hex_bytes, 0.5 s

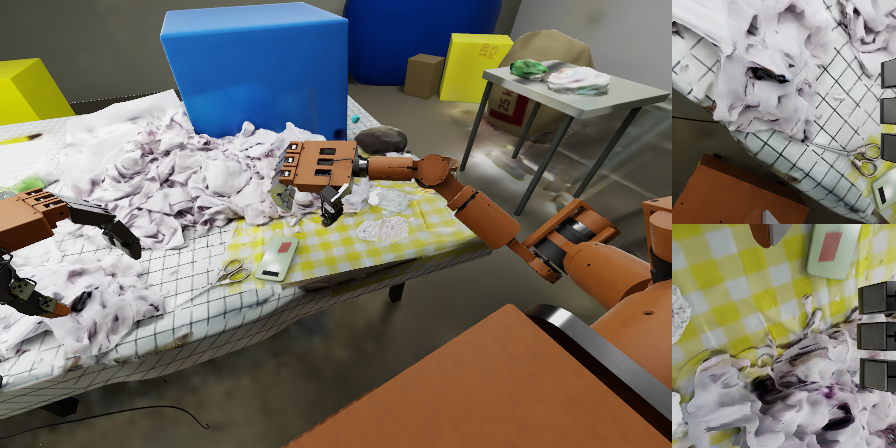R -56 486 571, 21 96 18, 45 7 -89, 85, tips -131 -41 141, -188 -137 128, -166 -168 125, -140 -193 113. L -470 422 295, 3 94 -33, -25 33 91, 110, tips -133 42 141, -203 167 114, -178 196 111, -148 221 102. Base. Head -29 43. Camera 611, -1 68 73, 100 2 0

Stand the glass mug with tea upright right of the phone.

D647788BD6837C8BDD37C80481080B7AE7C77E57B77CA7E67AF7C07E180080080080080080018B800800800800800800800800800800800800800800800800800
